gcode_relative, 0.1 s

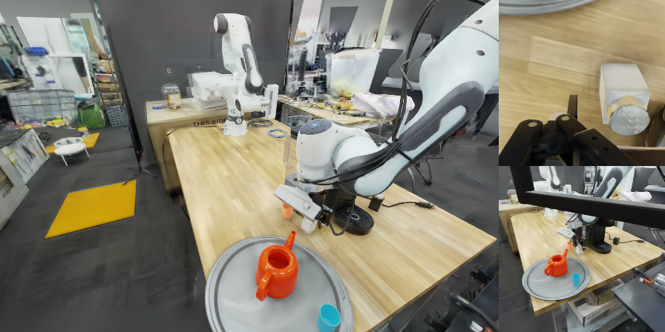R 542 270 48, 4 -20 -98, 98 20 0, 74. Camera 204 675 531, 77 -40 -50, -45 -89 1

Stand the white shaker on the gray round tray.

G91 G1 X0.3 Y-0.2 Z-1.7 A0.0 B0.0 C0.0 S73.8
